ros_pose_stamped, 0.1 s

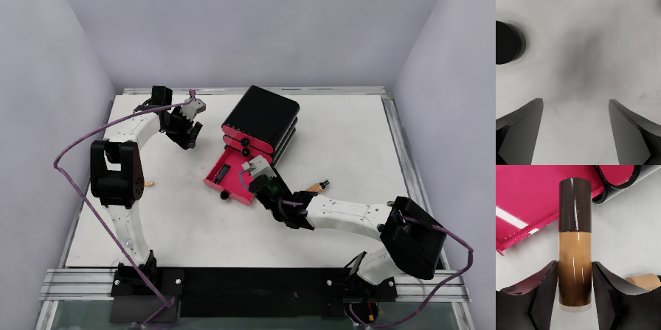R 262 -55 100, 78 20 -60, 45 -84 31, 32. L 474 233 77, 41 -38 -83, -70 -71 -2, 69. Camera -163 1 959, 51 2 -86, 1 -100 -2
right_pose: {position: {x: 0.2622, y: -0.0546, z: 0.1002}, orientation: {x: 0.849, y: 0.281, z: 0.446, w: 0.033}}
right_gripper: {position: 0.0316}
left_pose: {position: {x: 0.4739, y: 0.2332, z: 0.0769}, orientation: {x: 0.883, y: -0.364, z: 0.276, w: 0.103}}
left_gripper: {position: 0.0693}

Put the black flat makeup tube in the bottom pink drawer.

right_pose: {position: {x: 0.2885, y: -0.0114, z: 0.1119}, orientation: {x: 0.841, y: 0.290, z: 0.456, w: 0.027}}
right_gripper: {position: 0.0000}
left_pose: {position: {x: 0.4739, y: 0.2288, z: 0.0883}, orientation: {x: 0.877, y: -0.373, z: 0.280, w: 0.118}}
left_gripper: {position: 0.0698}
